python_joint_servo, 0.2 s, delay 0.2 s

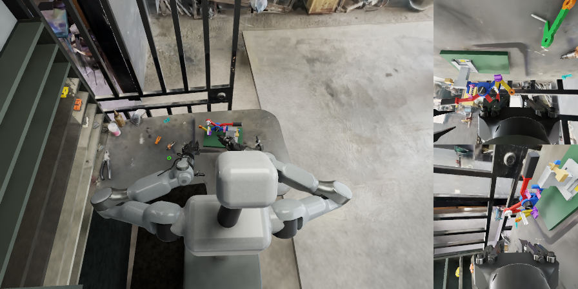R joints -23 31 -15 137 154 23 37, 455 14 219, 67 66 -34, -24 -24 -94, 32. L joints 19 -28 30 -141 88 -18 68, 469 144 163, 85 -15 -50, 14 99 -6, 24. Camera -184 39 1283, 49 -1 -87, -2 -100 0
right.servo_j([-0.405, 0.541, -0.270, 2.391, 2.692, 0.393, 0.639])
right.gripper.move(0.032)
left.servo_j([0.329, -0.485, 0.517, -2.457, 1.528, -0.322, 1.181])
left.gripper.move(0.024)

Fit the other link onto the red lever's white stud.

left.servo_j([0.287, -0.387, 0.470, -2.469, 1.353, -0.430, 1.128])
left.gripper.move(0.023)
